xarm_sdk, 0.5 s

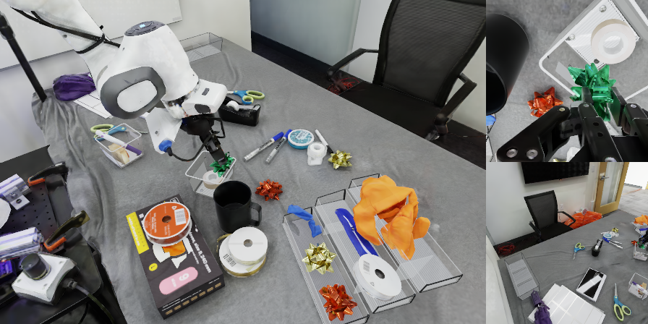R 534 -202 100, 27 -11 -96, 24 97 -5, 23. Camera 269 -720 609, 40 62 -67, 81 -58 -5
arm.set_servo_cartesian([534.5, -202.0, 100.0, -177.2, 16.7, 166.9])
arm.set_gripper_position(225)

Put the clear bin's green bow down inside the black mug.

arm.set_servo_cartesian([497.1, -293.9, 189.5, -179.1, 9.0, 167.0])
arm.set_gripper_position(2)
